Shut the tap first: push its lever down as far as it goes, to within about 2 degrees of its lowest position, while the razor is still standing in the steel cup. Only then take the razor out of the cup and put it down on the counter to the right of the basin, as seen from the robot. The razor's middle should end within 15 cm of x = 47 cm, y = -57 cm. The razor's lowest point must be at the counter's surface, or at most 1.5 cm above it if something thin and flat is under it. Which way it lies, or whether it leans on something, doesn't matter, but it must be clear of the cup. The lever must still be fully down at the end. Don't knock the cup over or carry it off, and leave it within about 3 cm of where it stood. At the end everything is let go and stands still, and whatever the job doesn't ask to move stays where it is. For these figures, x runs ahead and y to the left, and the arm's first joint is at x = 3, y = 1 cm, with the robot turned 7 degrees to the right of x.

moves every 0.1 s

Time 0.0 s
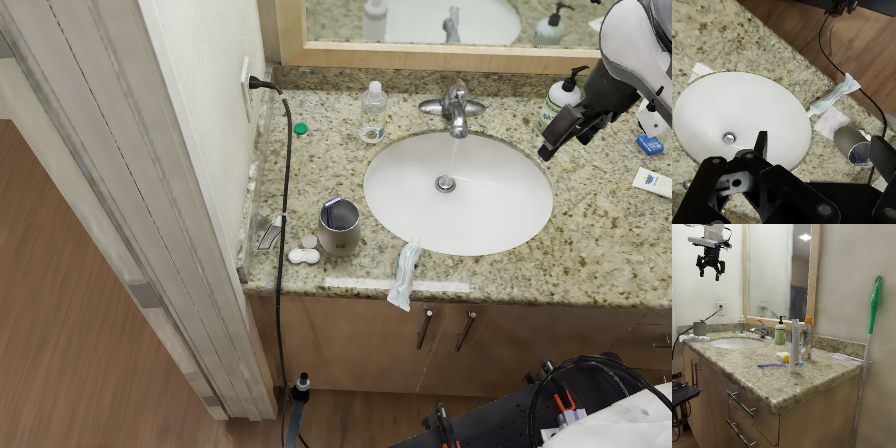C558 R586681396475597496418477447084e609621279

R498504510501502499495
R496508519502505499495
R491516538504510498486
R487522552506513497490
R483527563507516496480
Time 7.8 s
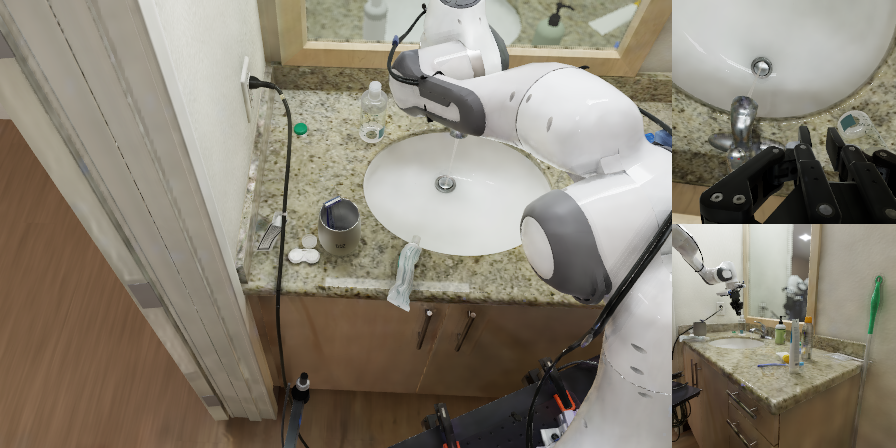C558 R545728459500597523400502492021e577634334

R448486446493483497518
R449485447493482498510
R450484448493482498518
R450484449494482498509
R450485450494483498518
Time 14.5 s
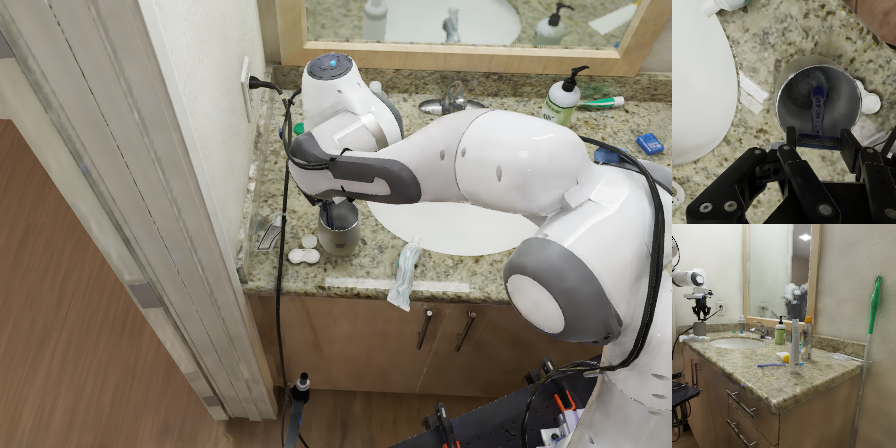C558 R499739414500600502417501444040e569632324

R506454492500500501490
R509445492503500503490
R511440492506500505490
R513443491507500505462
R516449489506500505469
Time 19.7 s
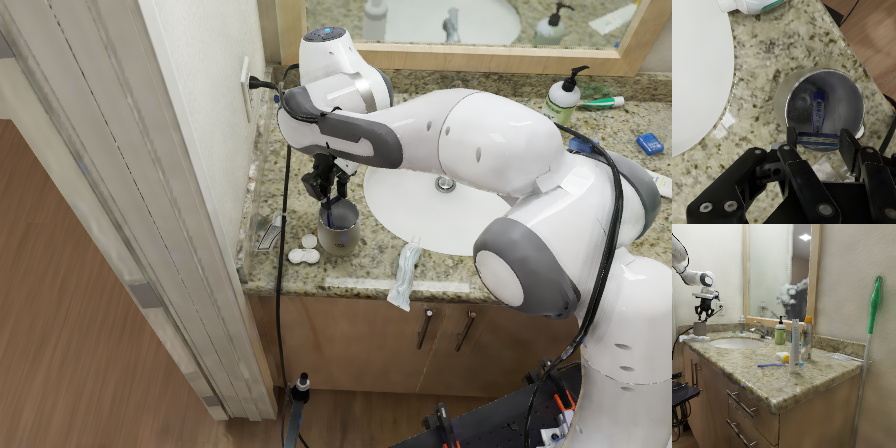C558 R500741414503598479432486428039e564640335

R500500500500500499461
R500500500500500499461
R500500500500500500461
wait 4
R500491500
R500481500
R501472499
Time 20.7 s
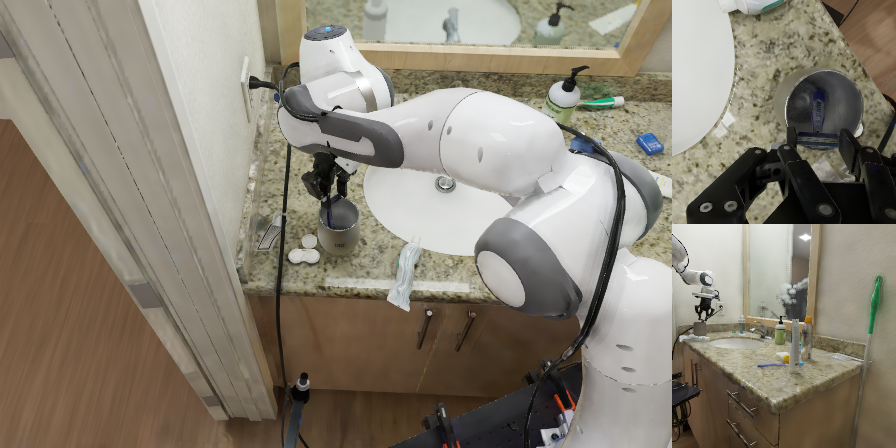C558 R500739415503598479432486428039e564639334

R501465498
R503459499501500500490
R504456500503500501490
R506452501505500503490
R509448500506500504490
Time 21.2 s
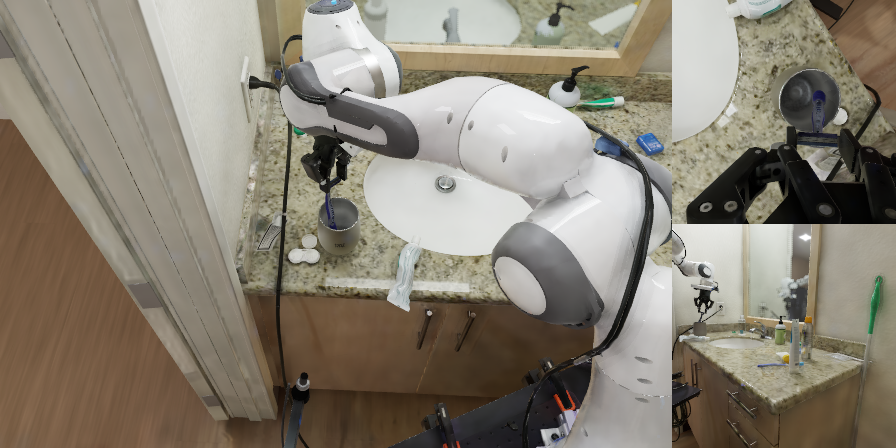C558 R499725415499599483432487427039e568635330

R511452499506500504490
R513457497506500504490
R512468497505500503490
R510476498504500502490
R507488499
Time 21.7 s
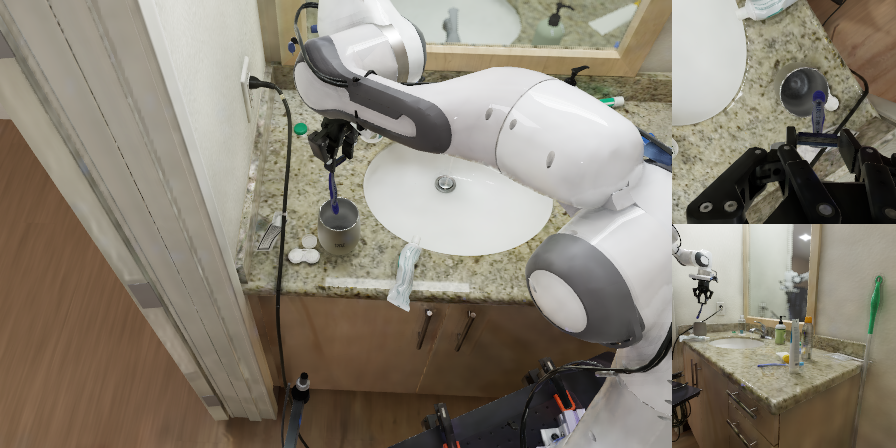C558 R502710414494599490433488427039e574629323

R505496501
R504501502
R503502504
R503502504
R502500504
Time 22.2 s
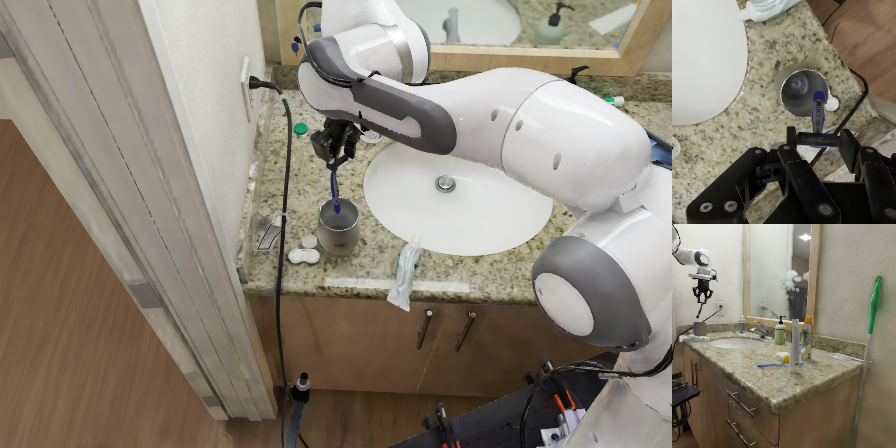C558 R503709414494599491433489427039e574628322

R501500503
hold
hold
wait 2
R511498504503503500490
R523497507505507500490
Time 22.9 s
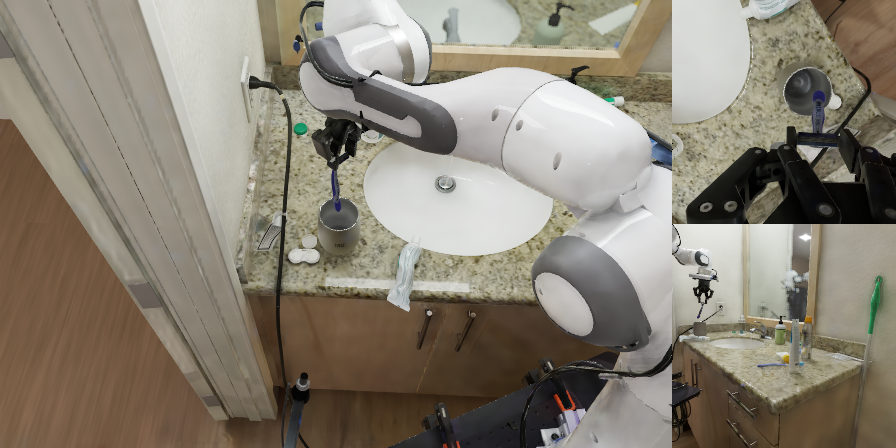C558 R504709416493599492432490427039e575628321

R544495511509513500490
R560492512511519500490
R572490512514524500490
R578489511515526500490
R579490509516527500490
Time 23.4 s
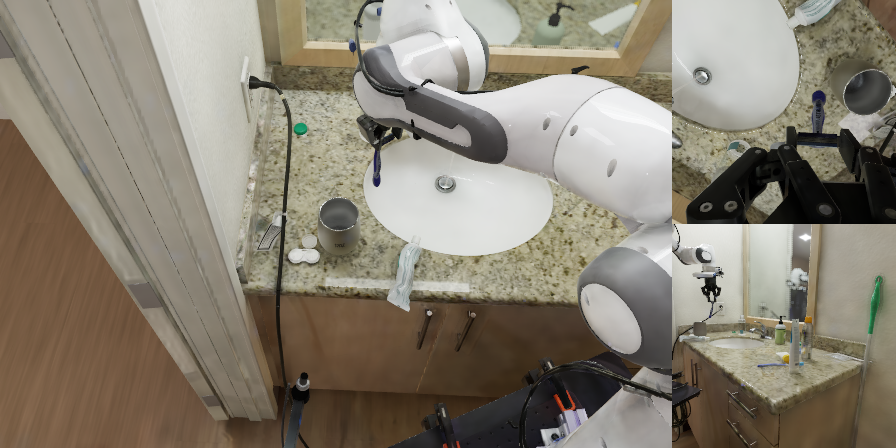C558 R526706425494599510418501443039e585623313

R578491508516528501490
R577493509516528501490
R577493510517529502490
R577494511518529502490
R576494512518530502490
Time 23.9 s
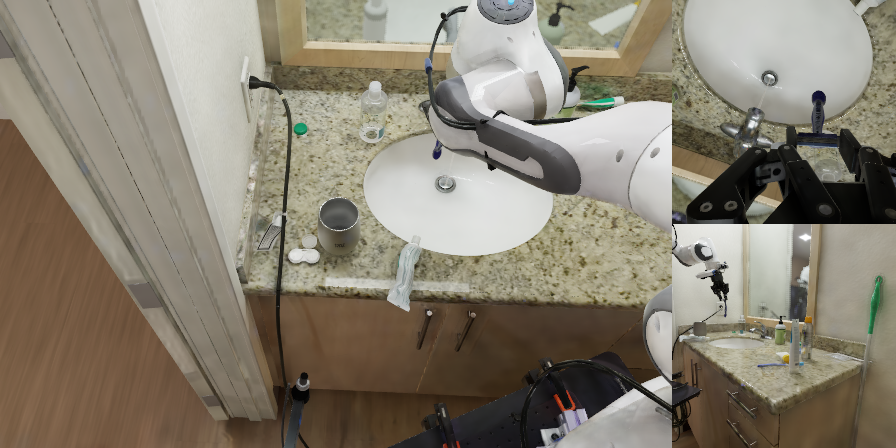C558 R556703432500594533404509474039e595620300

R576494512516527502490
R575494513514524502490
R576493515513522501490
R576493517513521501490
R576494518513521501490
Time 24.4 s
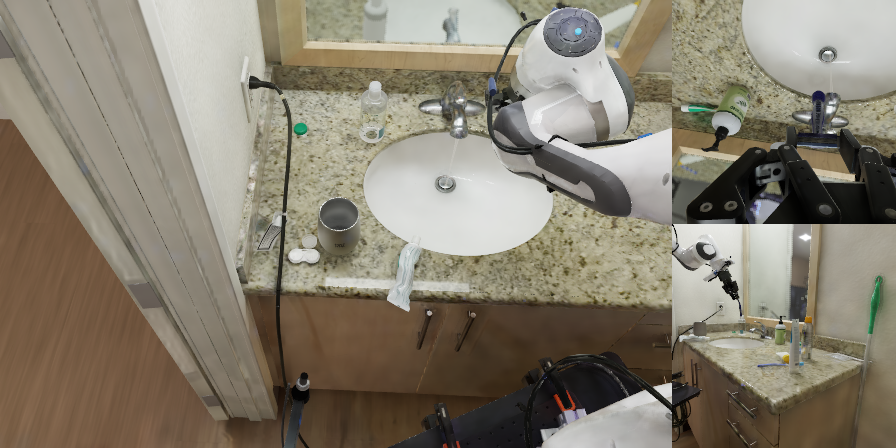C558 R585701438511587548401510503039e600619294

R576496519513522501490
R577497520513522501490
R577498521513522501490
R577502523514523502490
R577507525514524502490
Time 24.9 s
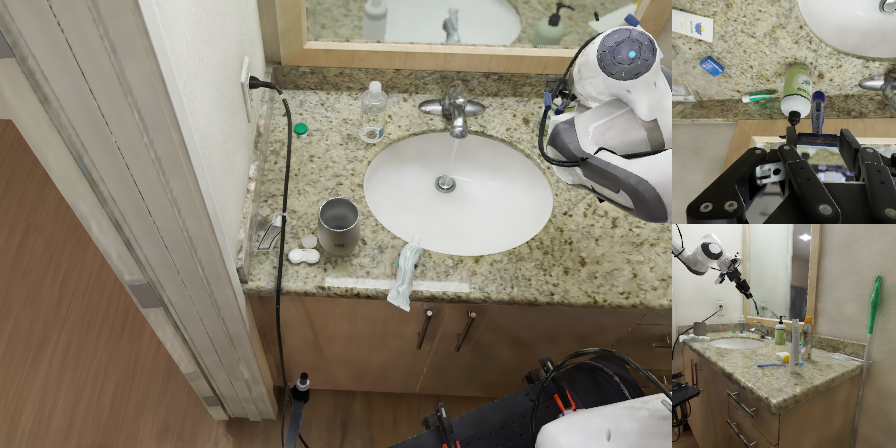C558 R614700444523578558405507529039e601620296

R574516525514524502490
R571524526514524501490
R563532526510518501490
R557538527506511501490
R549545526503507501490
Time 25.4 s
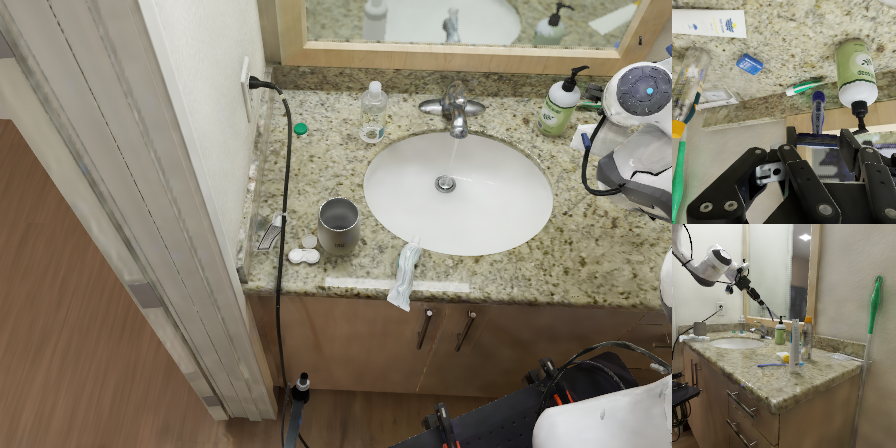C558 R637710448535571561412501548039e602621307

R543550525502505501490
R537555523502504500490
R533558523502503500490
R531556522502503500490
R530553523502503500490
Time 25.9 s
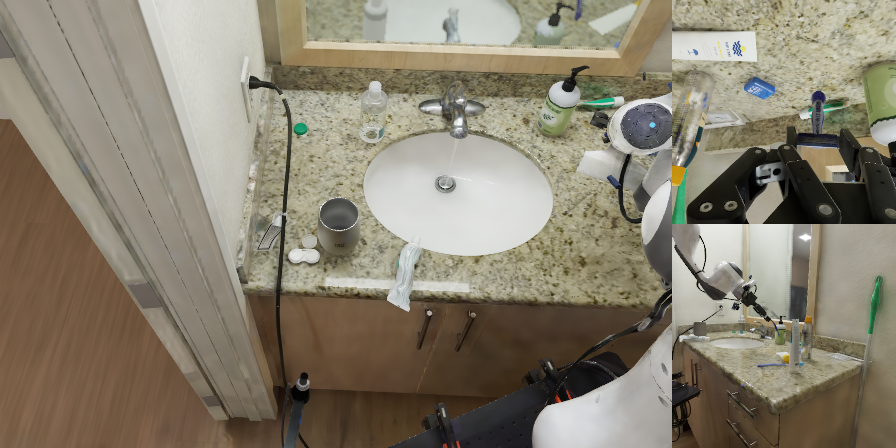C558 R647731450535571561413501549039e605626323

R525544523502503500490
R521535523502503500490
R516526521502503500490
R513521518503502500490
R508519510503502500490
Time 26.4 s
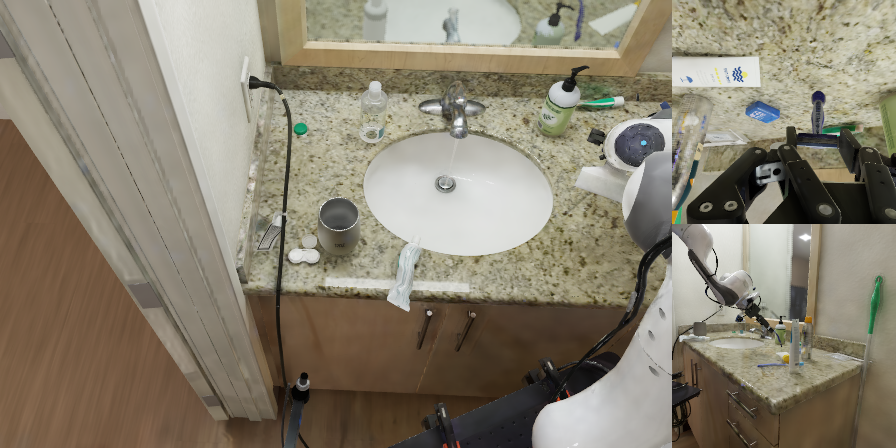C558 R650745451535572560413501549039e606632335

R504520503503502500490
R502521498503503500490
R501524495503504499490
R499530493503504499490
R498533491502504499490
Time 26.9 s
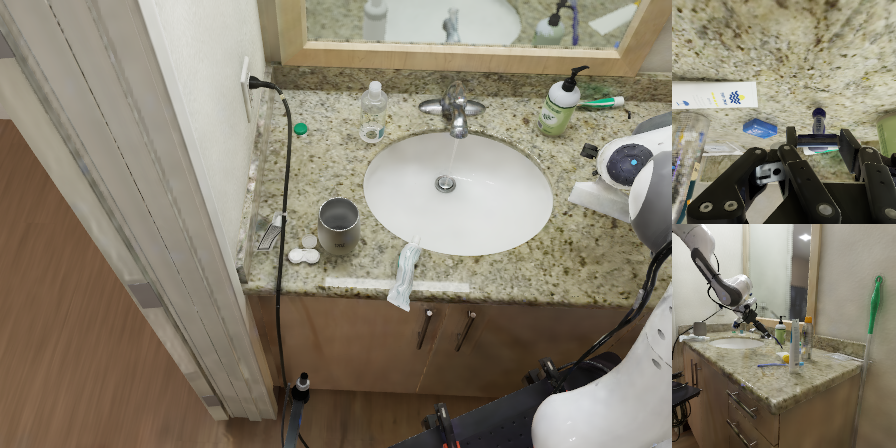C558 R648752448535571561413501549039e609634336

R499532493502504500490
R501529496502504500490
R502523500503503500490
R503519503503503500490
R504516504503503500490
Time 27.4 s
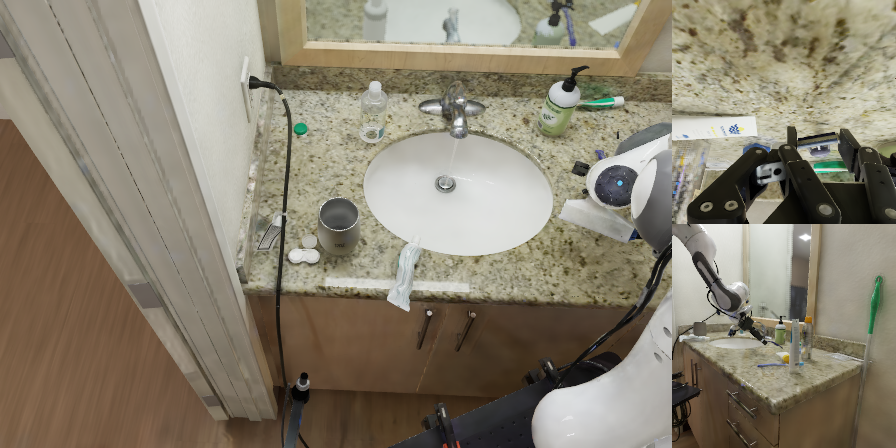C558 R646760444535571561413501549038e610635337

R504514505503503500490
R504511506503503500490
R504508507503503500490
R505506507503503500490
R505504507503503500490
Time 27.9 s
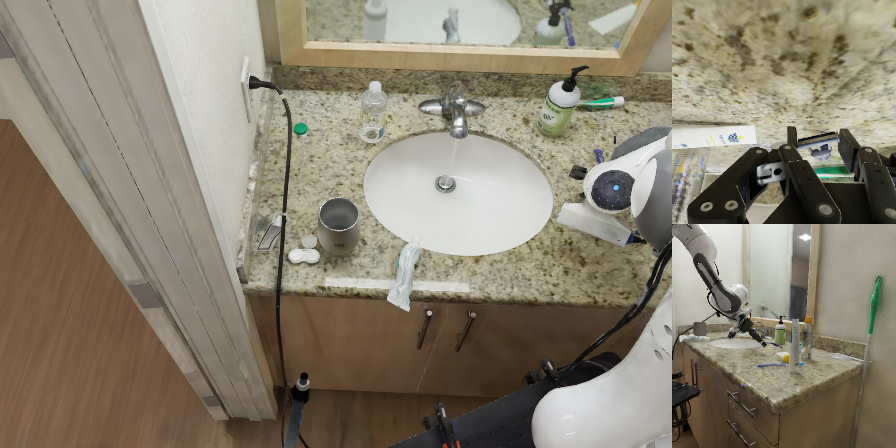C558 R646763444535571560413501549038e611636338

R505504507503503500490
R505504507503503500490
R505503506502502500490
R505502505
R504500504
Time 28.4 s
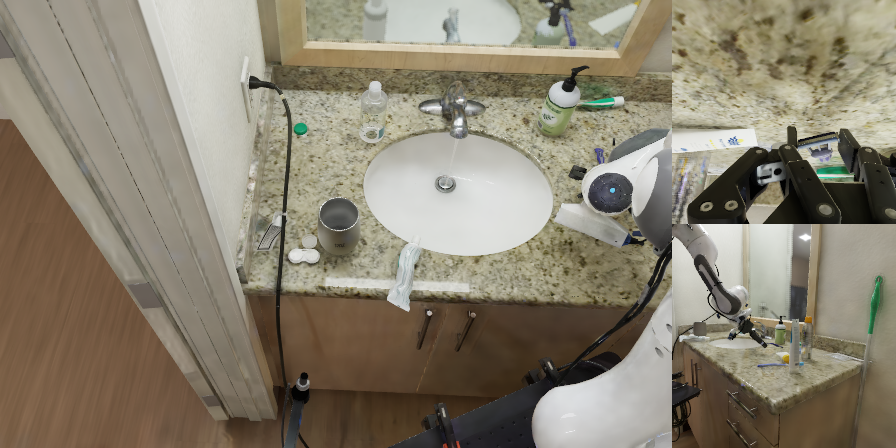C558 R647764444537570561414500551038e611636339

R504499504
R502499504
R501498503
R499498503
R499498502
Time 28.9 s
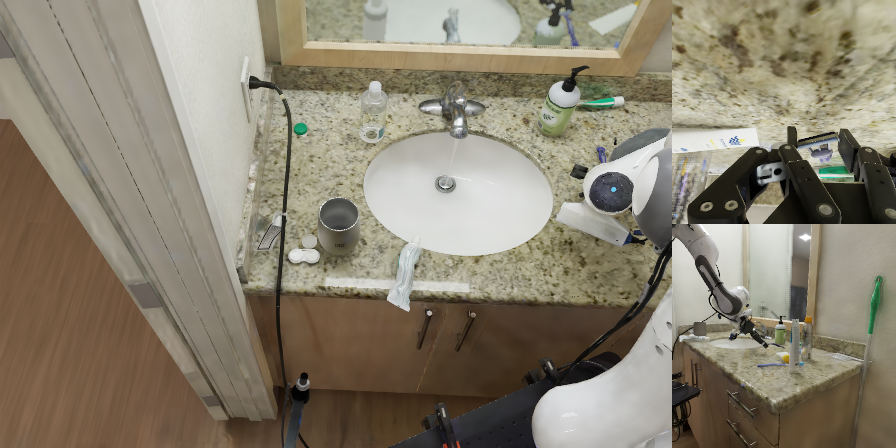C558 R648764445537570561414500552038e612637340

R499498501
R499498500
R499498499
hold
hold
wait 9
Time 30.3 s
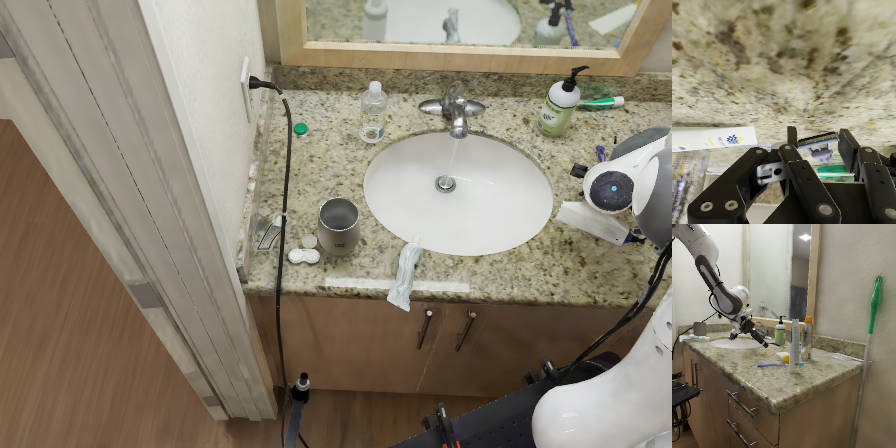C558 R647764446536570561414500551038e612637339

hold
hold
hold
hold
R500501499500500500520
R500501499500500500520
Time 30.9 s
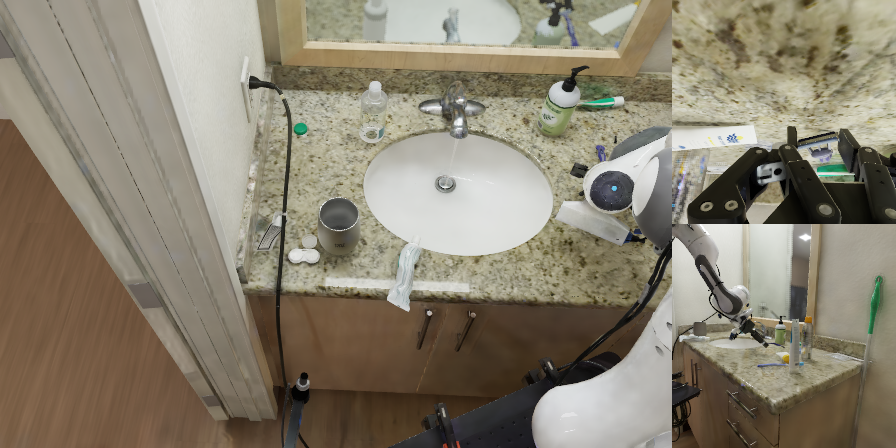C558 R647763446536570561414500551041e612637339

R500501499500500500520
R500501499500500500513
R500501499500501500505
hold
hold
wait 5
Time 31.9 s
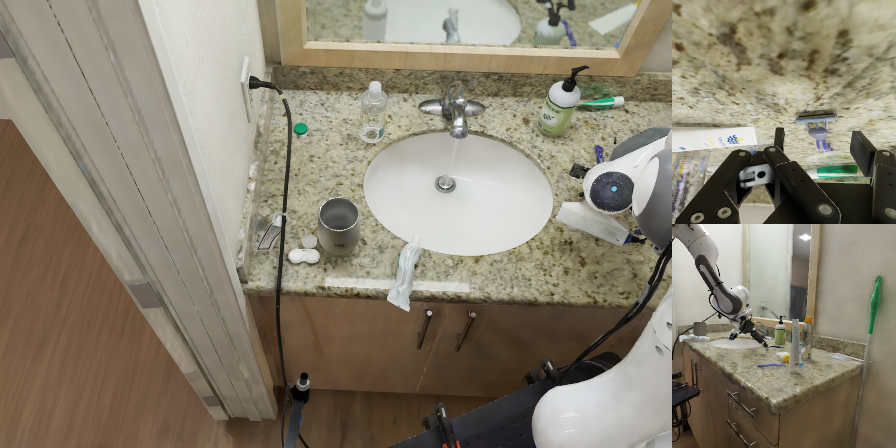C558 R647764445536570561414500551058e612637339

hold
R501499500
R501498500
R501498500
R499488497500499499505
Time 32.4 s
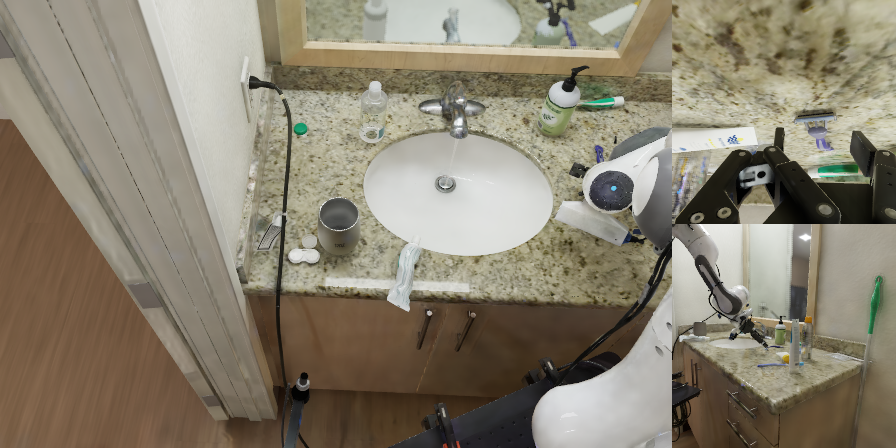C558 R647763445537570561415499552059e611636339

R497479494500499499505
R494465489500499499511
R492453484499499499507
R490448481499498500512
R489447479499498500507
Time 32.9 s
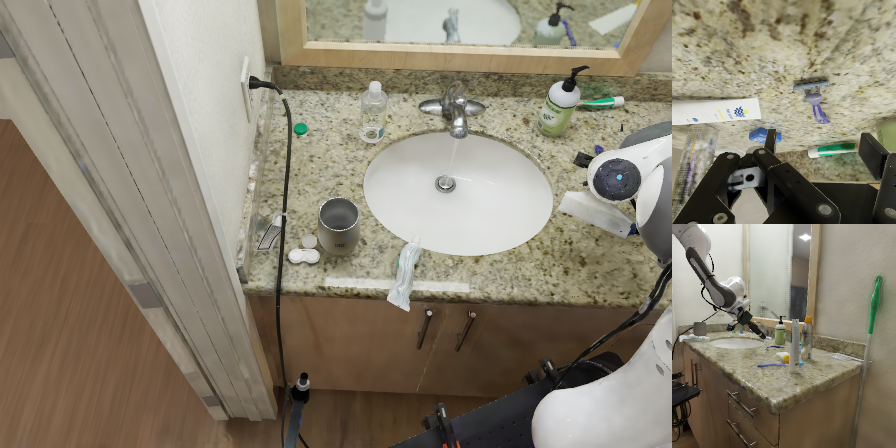C558 R645751443538570561415499553073e608631331

R490453480499498500511
R491460481499497499506
R492471484498497499507
R493478487498497499500
R495487491498497500500
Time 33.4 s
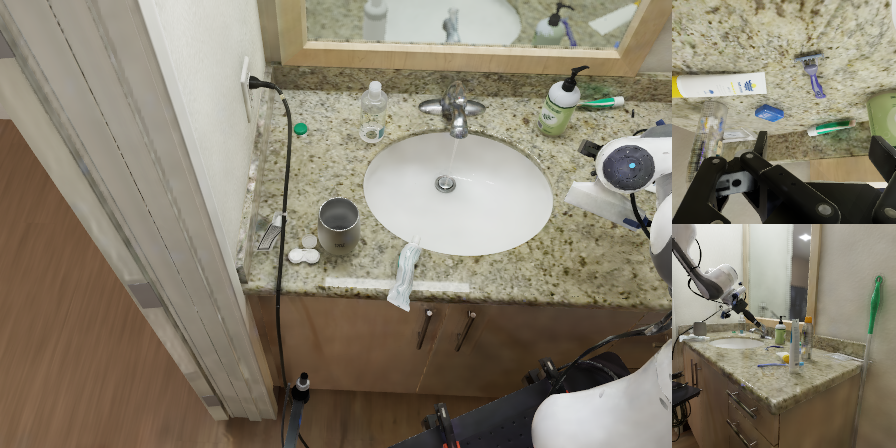C558 R643738438538569561415499553085e606624319

R497493495499497500500
R499497498
hold
R499500501499497499500
R499499501499497499500
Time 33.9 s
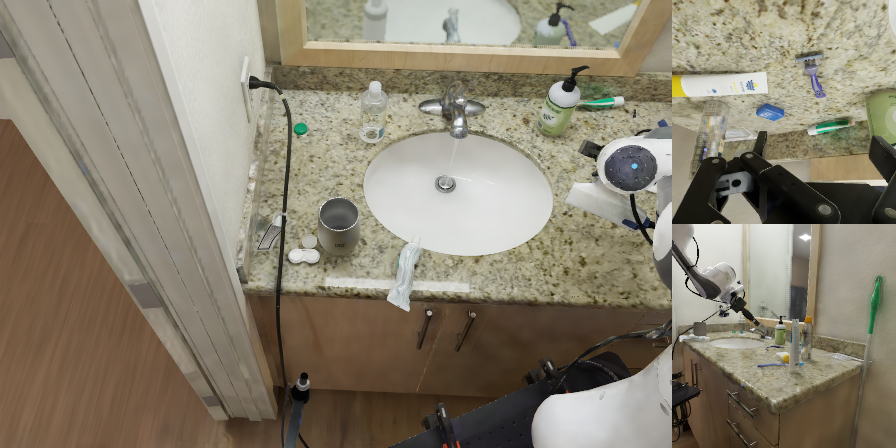C558 R642737437538570561415499553085e605624316

hold
hold
hold
R500499502
R500499502
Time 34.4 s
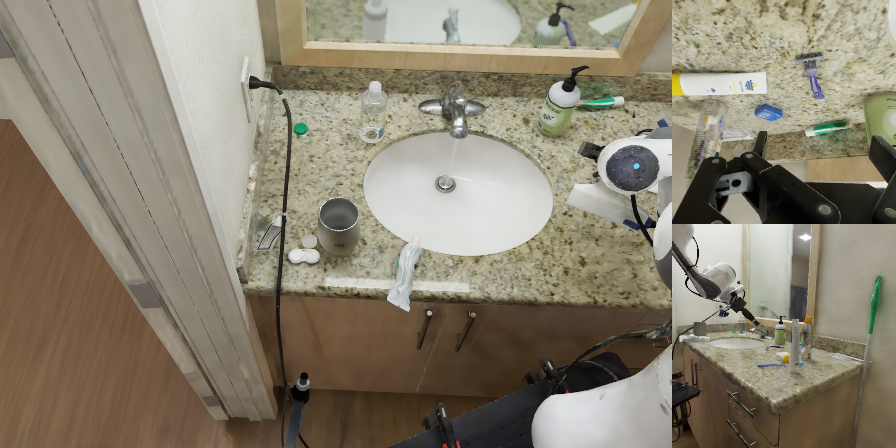C558 R642737437537570561414500551085e605624316

R500499502
R500499502
R500499502
R500499502
hold
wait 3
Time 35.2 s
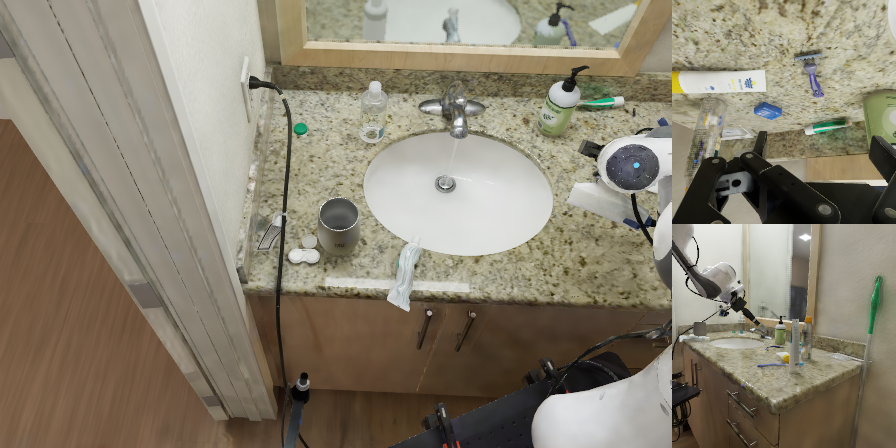C558 R642736437537570562414500551085e605624316

hold
hold
hold
hold
hold
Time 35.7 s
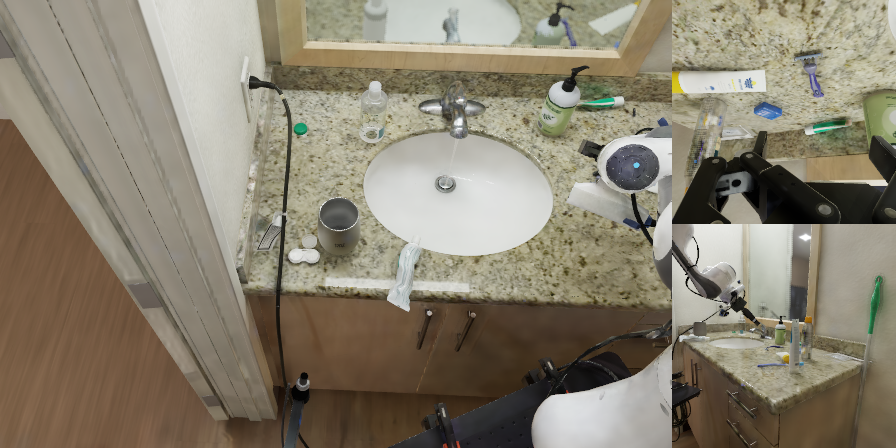C558 R642736437537570562414500551085e605624316

done
